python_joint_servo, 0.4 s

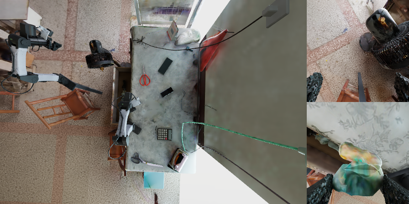R joints 29 74 63 -78 0 55, 175 -302 392, 0 0 -100, -46 -89 0, 64. L joints 13 76 98 -84 6 9, 272 445 559, 48 0 -88, 2 -100 2, 94. Camera 265 -482 1540, 4 3 -100, 55 -83 0
right.servo_j([0.500, 1.296, 1.093, -1.364, -0.001, 0.967])
right.gripper.move(0.064)
left.servo_j([0.221, 1.327, 1.716, -1.467, 0.113, 0.165])
left.gripper.move(0.094)

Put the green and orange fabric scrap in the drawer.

right.servo_j([1.105, 1.316, 1.057, -1.314, 0.002, 0.756])
right.gripper.move(0.059)
